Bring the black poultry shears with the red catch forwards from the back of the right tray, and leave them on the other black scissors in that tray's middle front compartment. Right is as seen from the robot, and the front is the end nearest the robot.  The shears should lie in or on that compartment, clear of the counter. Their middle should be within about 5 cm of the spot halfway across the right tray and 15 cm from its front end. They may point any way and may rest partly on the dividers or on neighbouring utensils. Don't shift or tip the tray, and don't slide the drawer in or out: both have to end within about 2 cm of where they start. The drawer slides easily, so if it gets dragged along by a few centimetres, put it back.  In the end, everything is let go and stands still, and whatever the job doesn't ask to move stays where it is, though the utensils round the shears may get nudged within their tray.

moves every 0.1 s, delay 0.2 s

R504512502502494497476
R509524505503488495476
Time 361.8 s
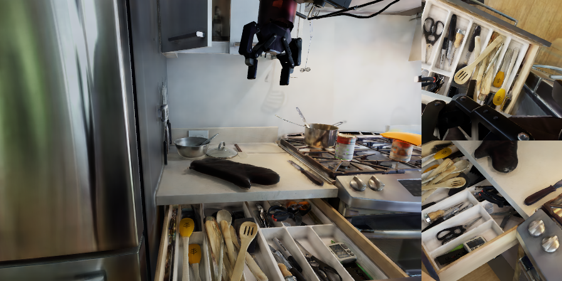C516 R531507377491599486412486454088e622429302

R516546510507477490478
R521563515510469486488
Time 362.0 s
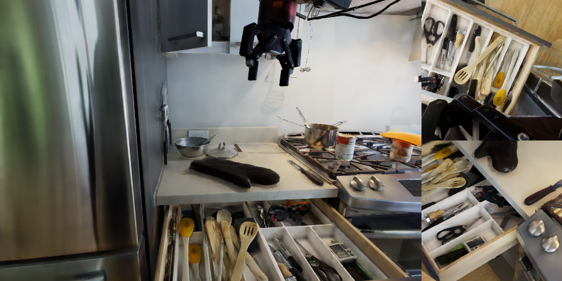C516 R532509377494599486414488451076e621429302

R524575518511463484500
R524579519512461483500
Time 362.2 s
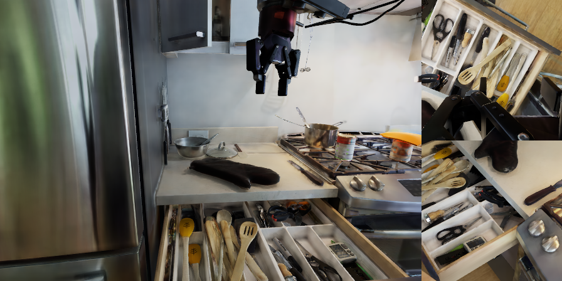C516 R535517379502600490420496440063e620429304

R524578521511459483500
R524576523511459483500
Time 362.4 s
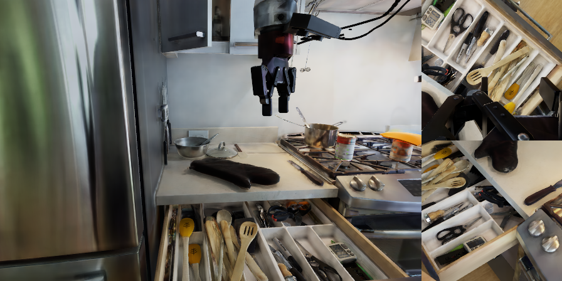C516 R539529382512599498434506426063e617429306

R524575524511459483500
R523574526511459483500
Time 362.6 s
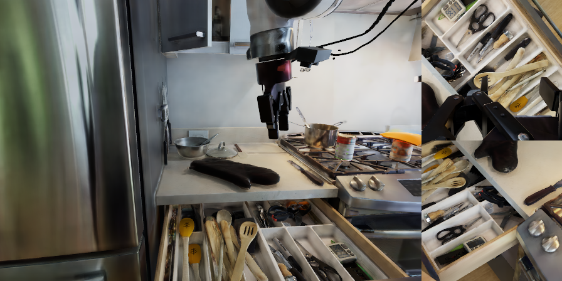C516 R543541385521597507451517414063e614429310

R523574527510459483500
R522574529510459483500
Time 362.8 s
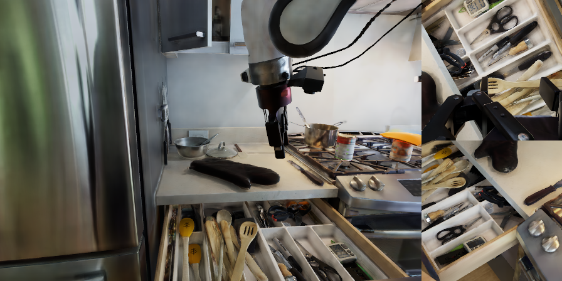C516 R547553389528594518472526408063e611430314

R521573532509460484500
R519574533509461484500
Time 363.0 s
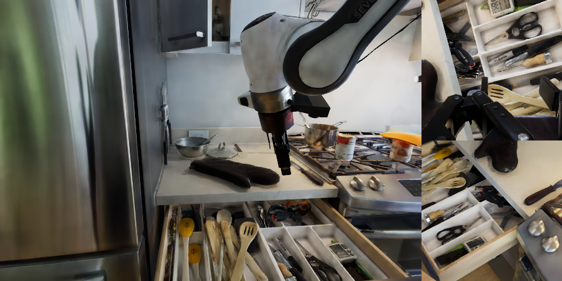C516 R552563393533589531496534406063e607431320

R516574535509462484500
R515575538509462485500
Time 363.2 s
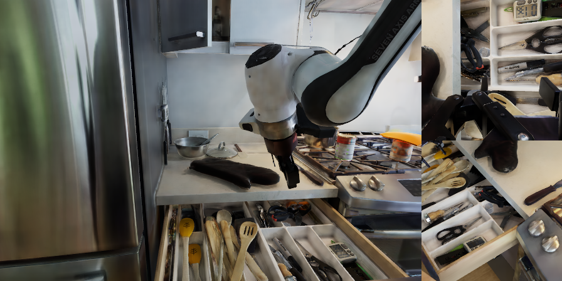C516 R556574398533584543520539410063e603433327

R513575542508463485500
R510574546508463485500
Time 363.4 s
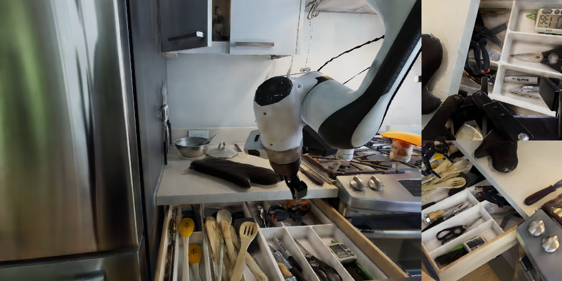C516 R560584403531578555542541419063e598437336

R506566548508468486500
R504559548508472488500
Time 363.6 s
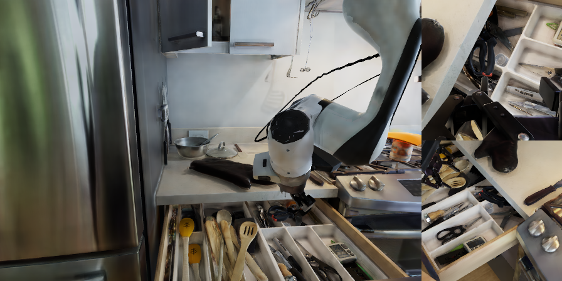C516 R563595408525573563561539431063e594443345

R500547543506482493500
R498538539504490497500
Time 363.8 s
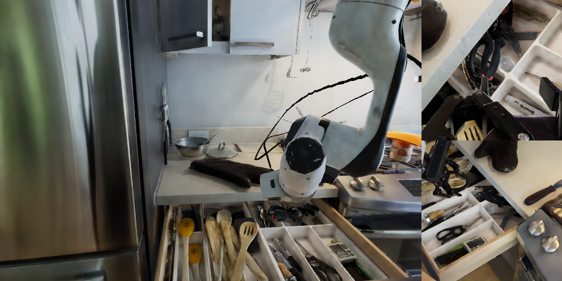C516 R566604415520569569574536443063e590449353

R496526532503496499500
R496517526503498501500
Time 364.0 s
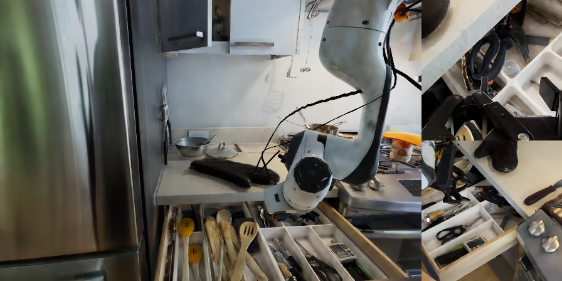C516 R566610419517568572579534449063e587455358

R496509518
R498504512
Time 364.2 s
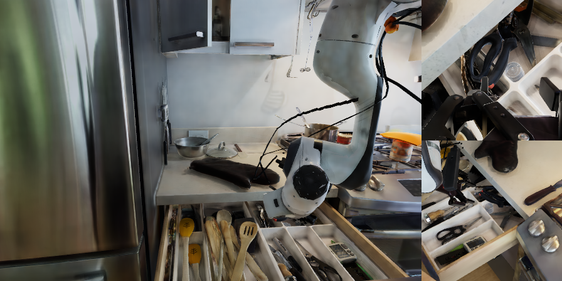C516 R566614423517567572580534450063e586458361

R498501509
R499499508
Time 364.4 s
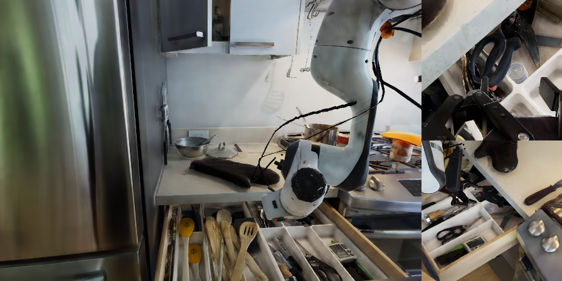C516 R566615424516567572580534451063e586459362

R499498508
R499499507
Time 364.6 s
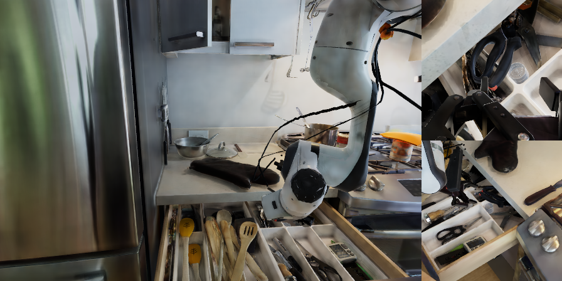C516 R566615424516567572580534451063e585460363

R500499506
R500500504
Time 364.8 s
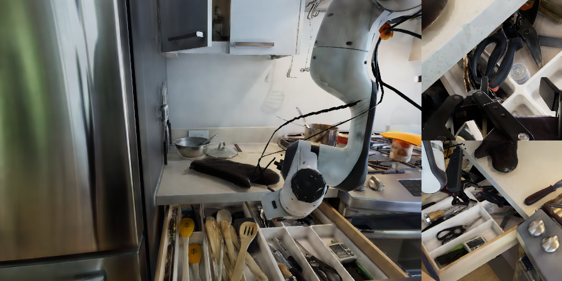C516 R565615425515566573580535451063e586460363

R500501502
hold
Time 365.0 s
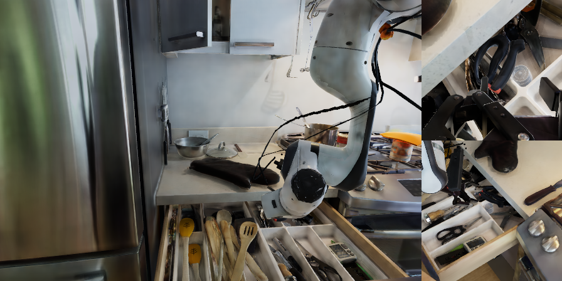C516 R565615426515566574580536451063e586460363

hold
hold
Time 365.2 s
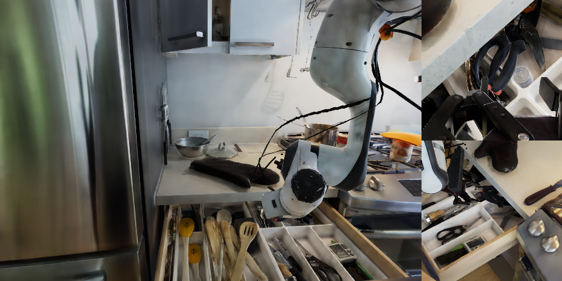C516 R566615426515566574579536451063e586460363

hold
hold
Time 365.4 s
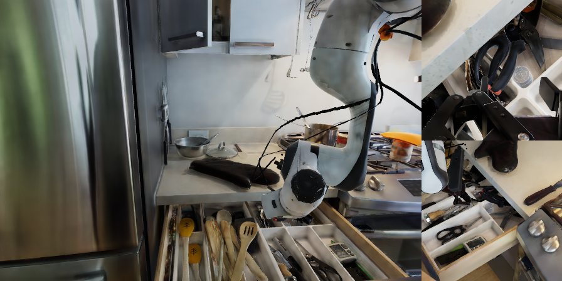C516 R565615426515566574580536451063e586460364

R500505508
R501511517
R503517522
R505522524
R505524522
